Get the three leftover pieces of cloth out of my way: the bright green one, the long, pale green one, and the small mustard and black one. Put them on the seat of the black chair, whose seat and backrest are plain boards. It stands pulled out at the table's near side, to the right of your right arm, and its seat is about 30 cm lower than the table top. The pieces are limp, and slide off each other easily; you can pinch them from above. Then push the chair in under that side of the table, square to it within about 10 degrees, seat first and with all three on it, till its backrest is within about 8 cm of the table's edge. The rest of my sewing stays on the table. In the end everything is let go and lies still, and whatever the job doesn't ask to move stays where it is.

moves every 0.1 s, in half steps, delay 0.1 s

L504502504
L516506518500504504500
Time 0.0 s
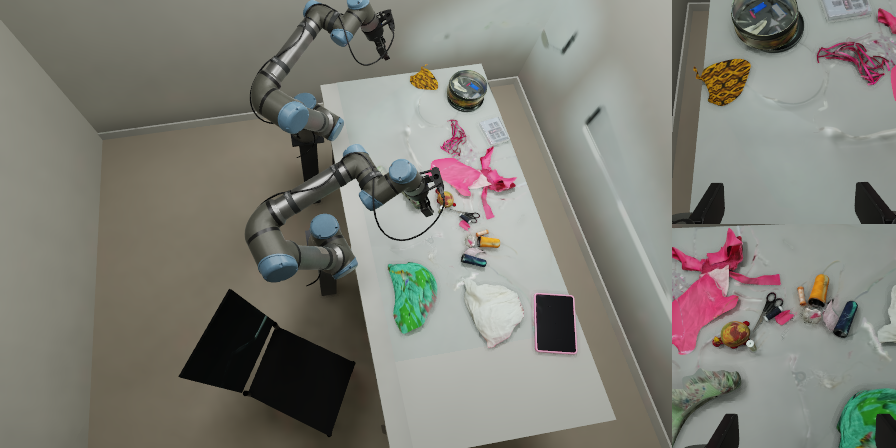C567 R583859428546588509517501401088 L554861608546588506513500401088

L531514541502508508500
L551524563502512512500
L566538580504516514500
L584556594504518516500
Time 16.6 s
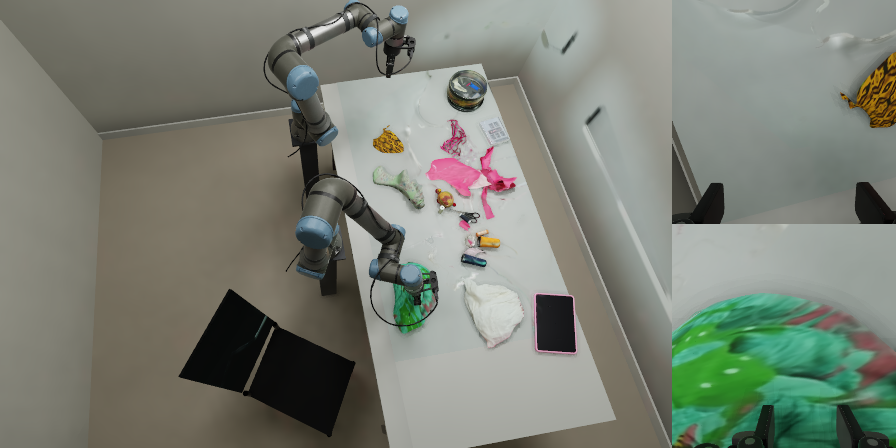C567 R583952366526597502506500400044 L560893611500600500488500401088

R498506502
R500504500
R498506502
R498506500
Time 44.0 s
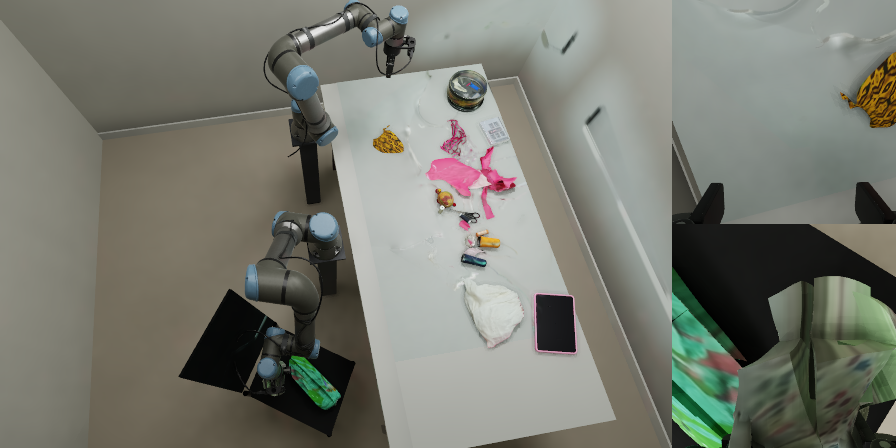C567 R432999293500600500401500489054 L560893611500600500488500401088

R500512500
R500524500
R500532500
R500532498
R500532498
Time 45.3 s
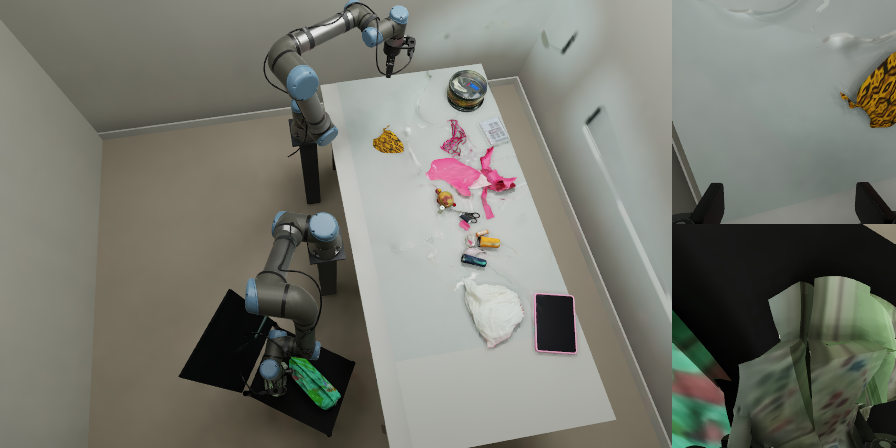C567 R432999293500600500401500489054 L560893611500600500488500401088

R500506502500500500534
R500498502502500500533
R500494502502500500526
R500468500500500500515
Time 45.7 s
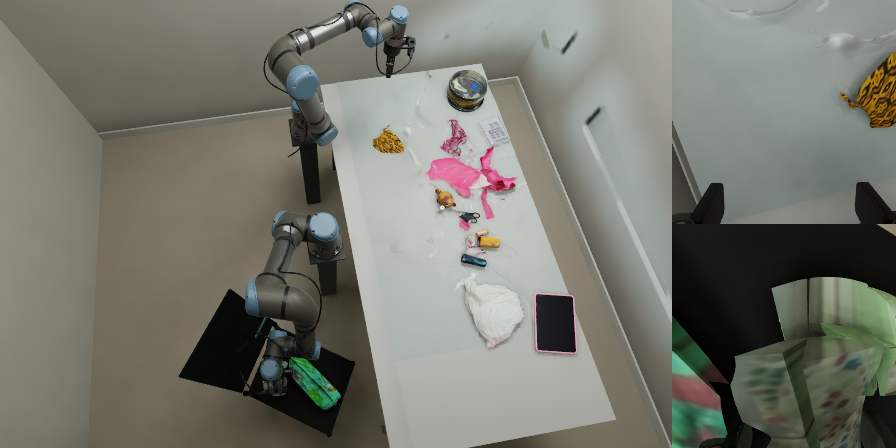C567 R432999293500600500401500489079 L560893611500600500488500401088

R500442498
R508406506
R516386514
R533378531500498500500
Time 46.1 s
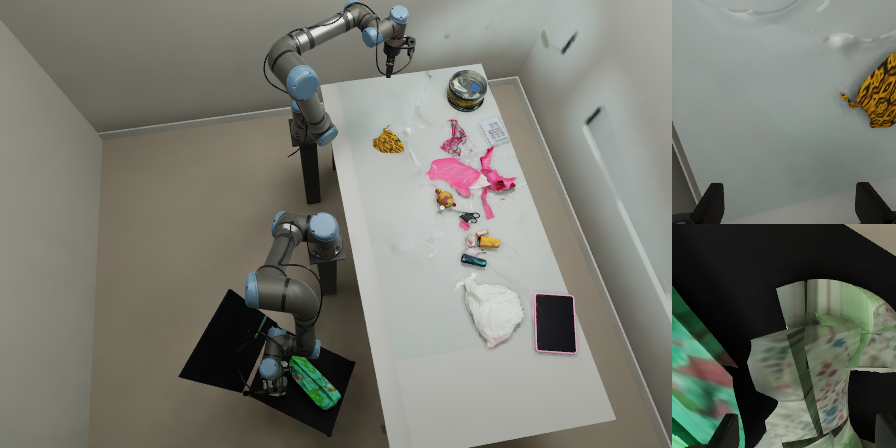C567 R432999294500600500401500489087 L560893611500600500488500401088

R543386543500494500500
R555396553500494500473
R559400557500494500473
R563402562500494500474
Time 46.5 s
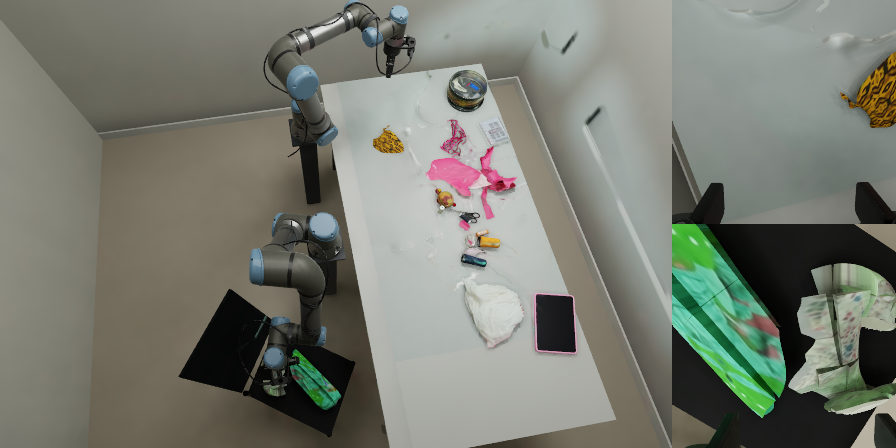C567 R441998302500600500401500486079 L560893611500600500488500401088

R563402562500494500489
R561404561498494500500
R561404561498494500500
R561404561500494500500
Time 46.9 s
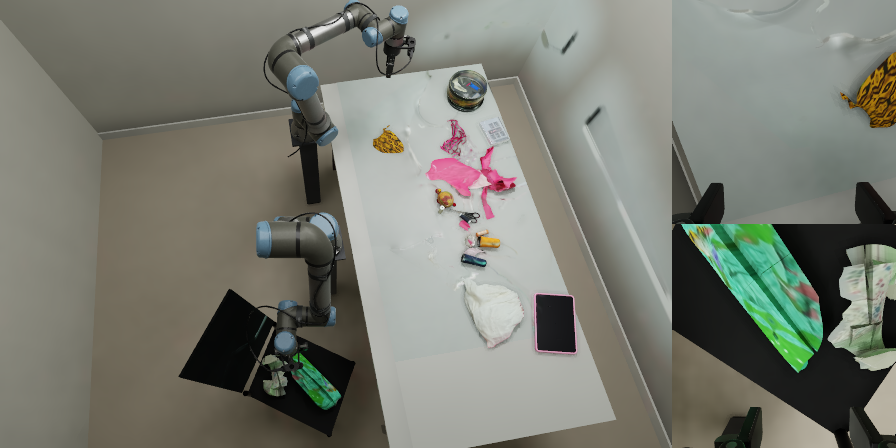C567 R452981314500600500402500482060 L560893611500600500488500401088

R563402562500494498500
R563404562500494498500
R563404562500494500500
R563404562500494500500
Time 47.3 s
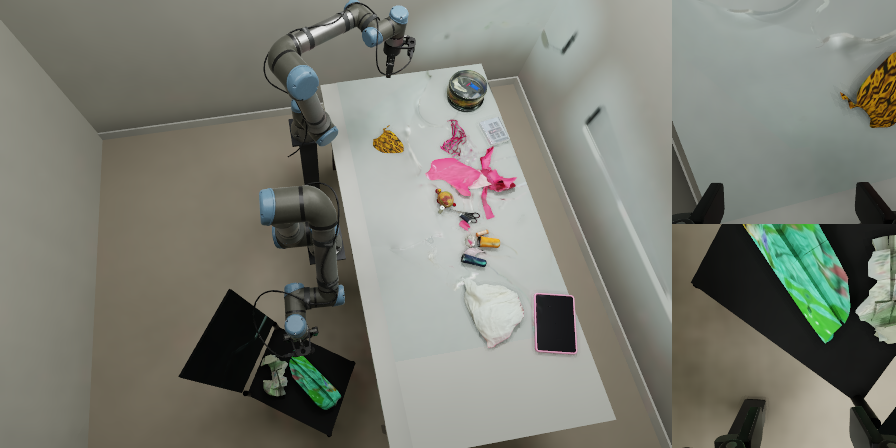C567 R463963326500600500402500478060 L560893611500600500488500401088

R561404561
R561404563500494500500
R563406564500494500500
R563406564500492500500
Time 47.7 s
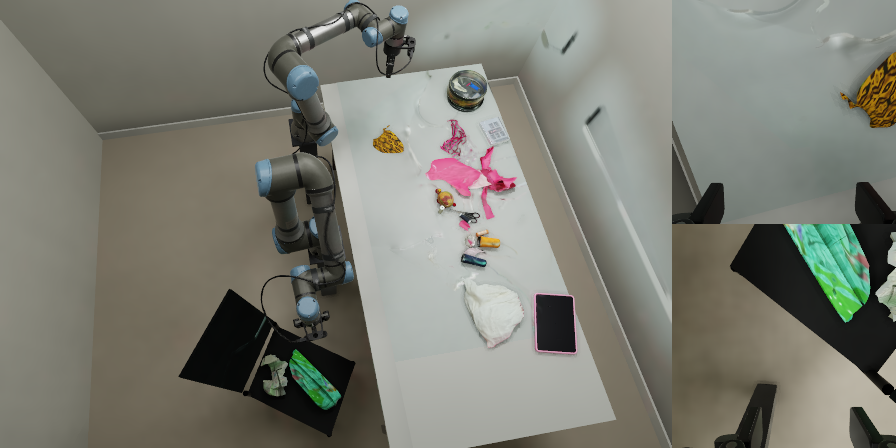C567 R475945337500600500403500475060 L560893611500600500488500401088

R561404563
R561404561500494500500
R563402560498494500500
R563404562498494500500
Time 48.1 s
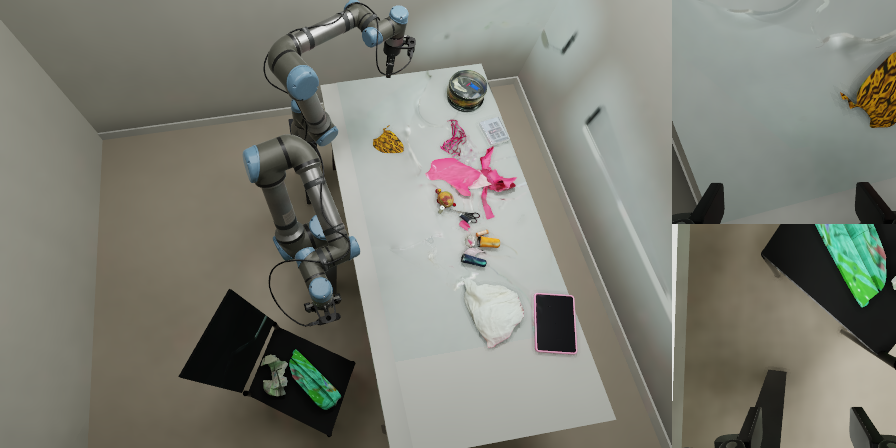C567 R486928349500600500404500471060 L560893611500600500488500401088

R563402562500494500500
R563404562500494500500
R563404562500494498500
R563404564500494498500
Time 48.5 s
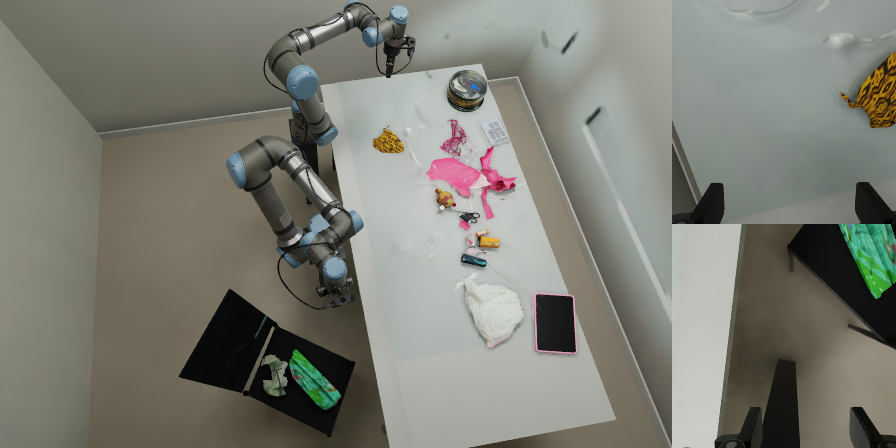C567 R498910360499600500406500467060 L560893611500600500488500401088

R561402563500494498500
R563402564500494500500
R561404563500494500500
R563404562500494500500
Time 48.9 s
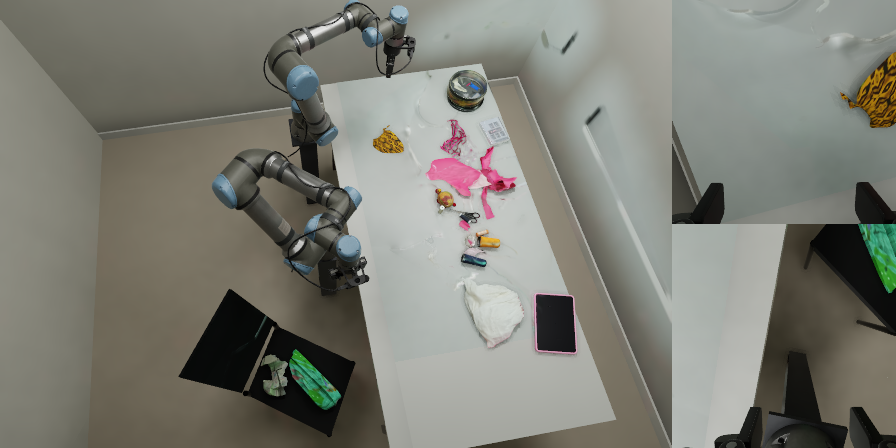C567 R509893372500600500407500464060 L560893611500600500488500401088

R561404561500494500500
R563402564500494500500
R561404563500494500500
R563404564500494500500
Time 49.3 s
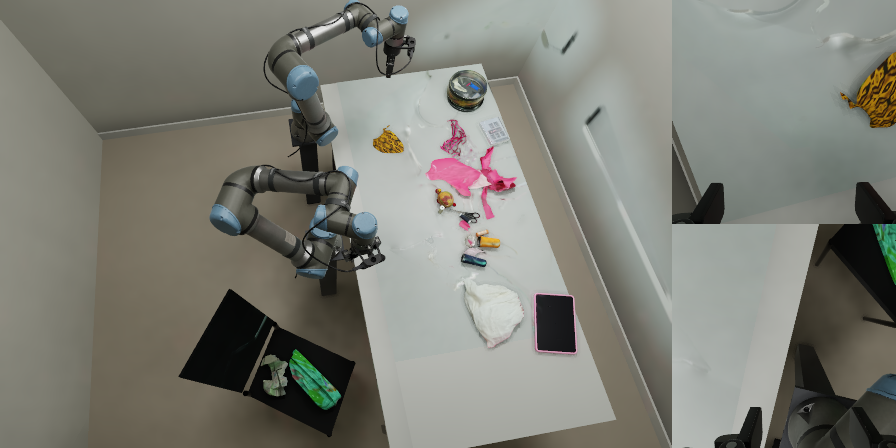C567 R520875384500600500408500460060 L560893611500600500488500401088

R561406563500494500500
R539440541
R516476516
hold
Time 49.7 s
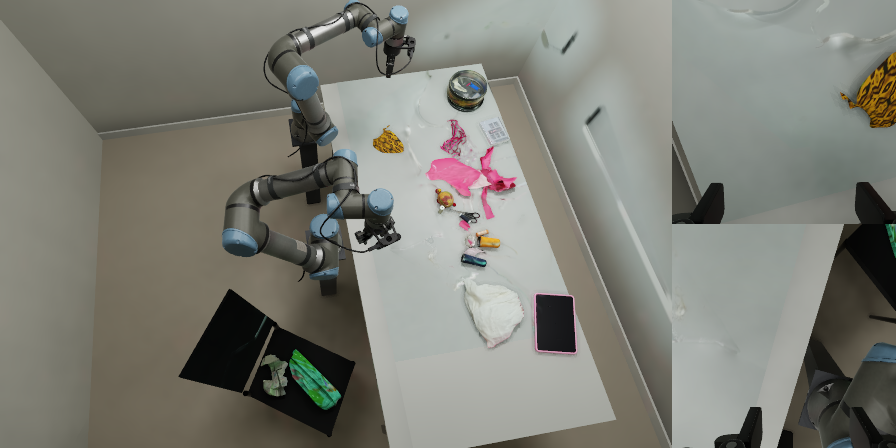C567 R530861393500600500410500457060 L560893611500600500488500401088

hold
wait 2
R512500504
R548506515500494500500
R599514536500488500500
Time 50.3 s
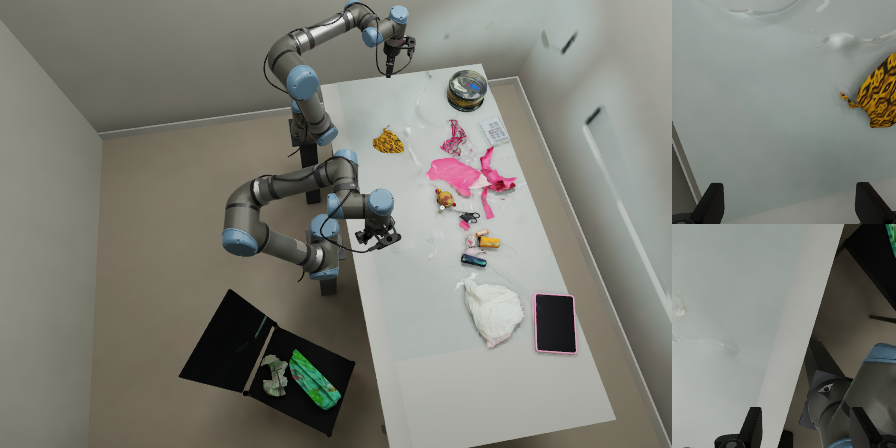C567 R531861393500600500410500457060 L560893611500600500488500401088

R648526566500482500500
R686542602500478500500
R709560647500472500500
R713584697500468500500
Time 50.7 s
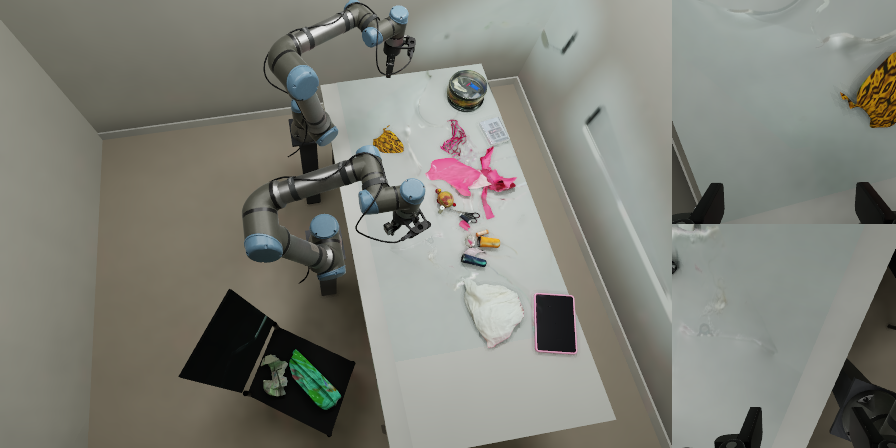C567 R559867407500600500416500446060 L560893611500600500488500401088

R633558641500478500500
R616576673500478500500
R613602729500472498500
R595594702500476500500
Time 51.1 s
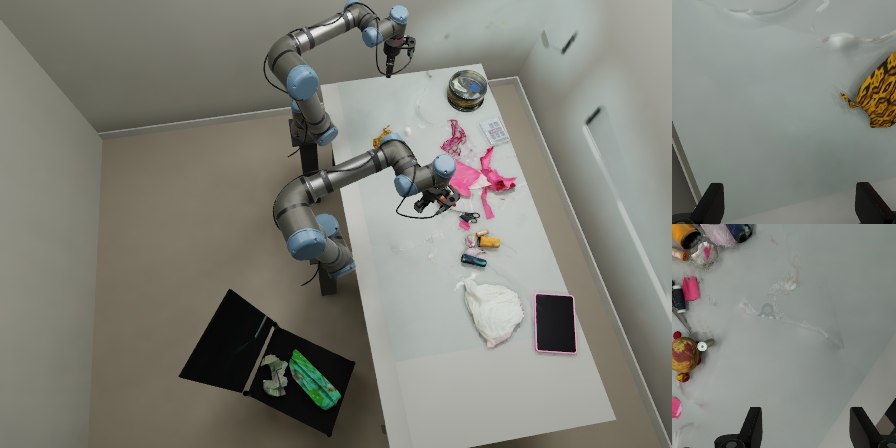C567 R587881439500600500426500433060 L560893611500600500488500401088

R559606715500476500500
R532634759500472500500
R523620731500474500500
R485624718500476500500
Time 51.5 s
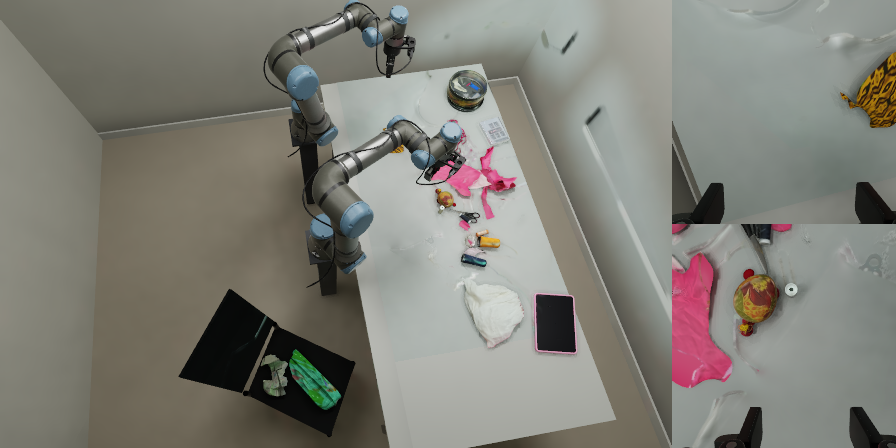C567 R599903485500600500439500421060 L560893611500600500488500401088

R450644739500474500500
R451628709500478500500
R430622680500480500500
R406632680500480500500
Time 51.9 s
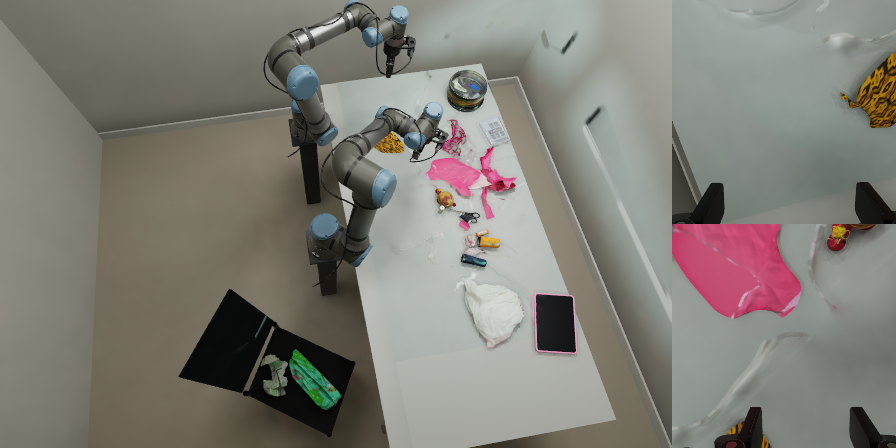C567 R592926522500600500451500413060 L560893611500600500488500401088

R412618654498480500500
R415600620500484500500
R411594606500484500500
R393610615500484500500
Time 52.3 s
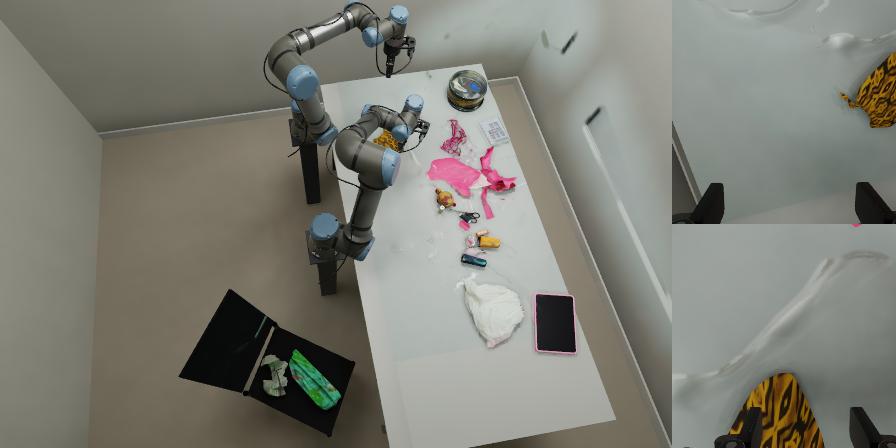C567 R576947549500600500462500408060 L560893611500600500488500401088

R432566566500490500500
R471528527
R492506506
hold
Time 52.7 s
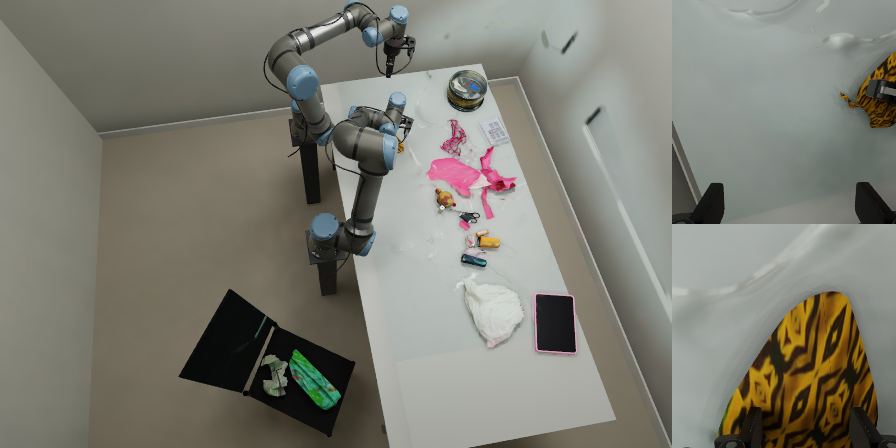C567 R564959560500600500467500406060 L560893611500600500488500401088

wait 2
R500500500
R498502500
R498504498
R496506498
R496506496
R496506496
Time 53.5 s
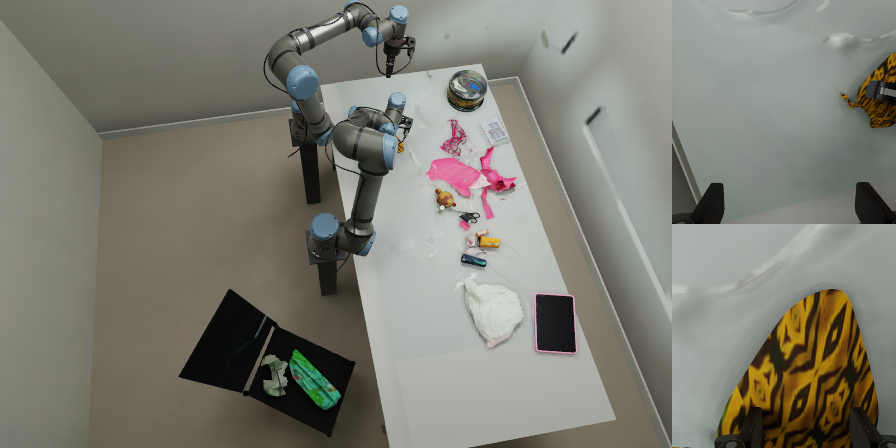C567 R564959560500600500467500405060 L560893611500600500488500401088

R498506496
R498504496
R498506498
R498508498
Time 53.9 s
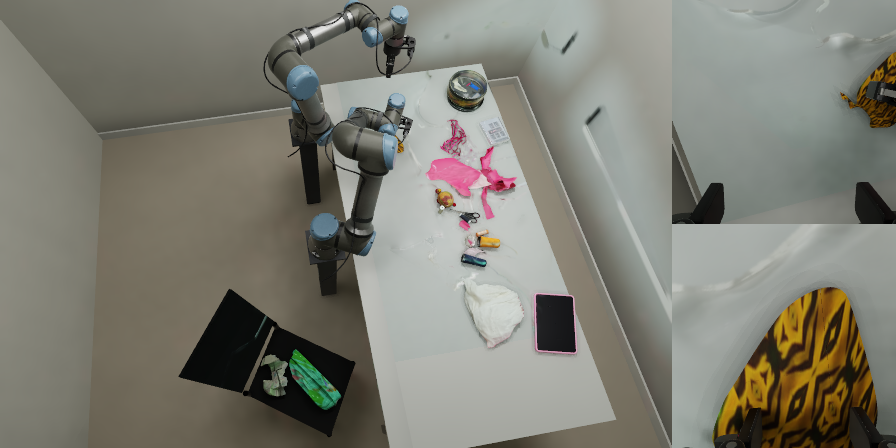C567 R564960560500600500467500405060 L560893611500600500488500401088

R500508500
R500508498
R500508498
R498508496
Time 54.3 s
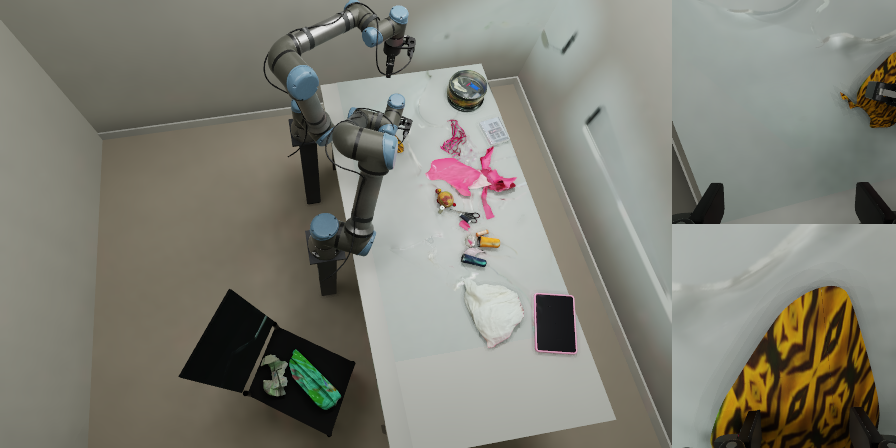C567 R564961560500600500467500405060 L560893611500600500488500401088

R498510498
R500510498
R500508498
R500508498
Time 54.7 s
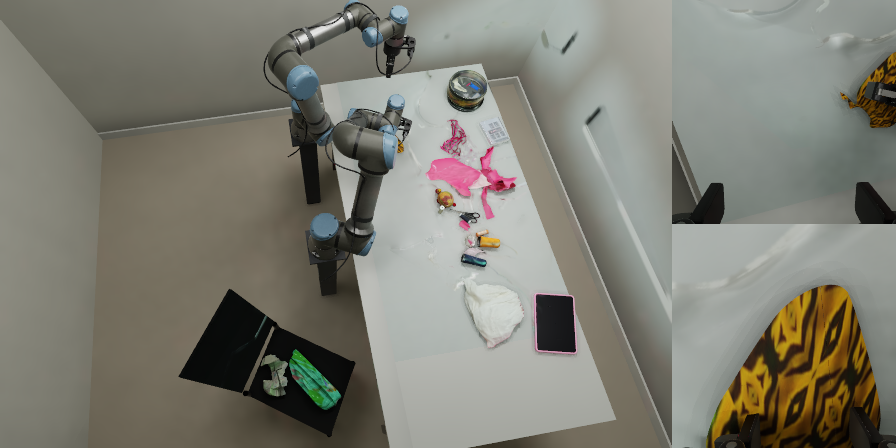C567 R563962560500600500467500405060 L560893611500600500488500401088

R500508498
R500508498
R500508498
R500510498
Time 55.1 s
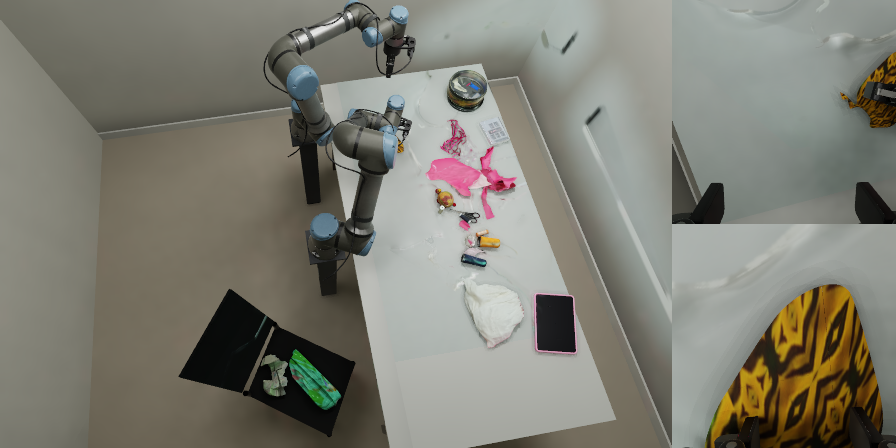C567 R563963560500600500467500405060 L560893611500600500488500401088

R500510498
R500510498
R500510496
R500500500
